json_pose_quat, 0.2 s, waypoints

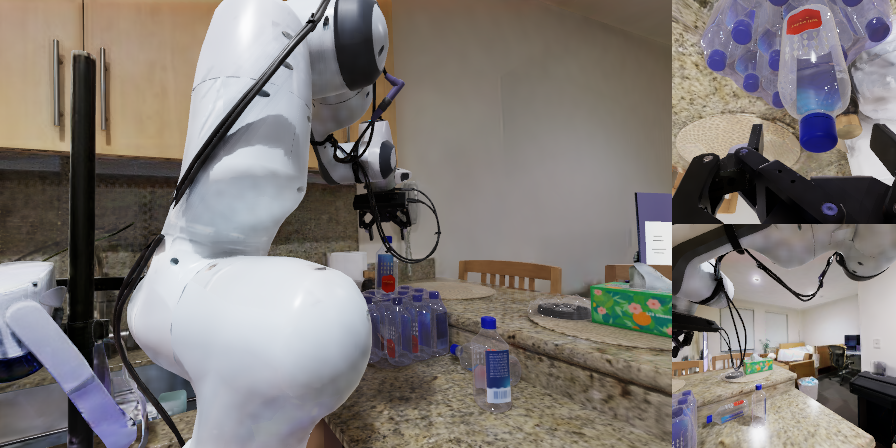R 614 386 343, 41 27 -87, -54 84 0, 87. Camera -104 -280 367, 62 78 3, 79 -62 -3
{"arm": {"position": [0.614, 0.386, 0.343], "rotation": [0.241, -0.273, 0.929, 0.073], "gripper": 0.087}}

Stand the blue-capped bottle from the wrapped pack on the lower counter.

{"arm": {"position": [0.610, 0.384, 0.342], "rotation": [0.246, -0.273, 0.927, 0.072]}}
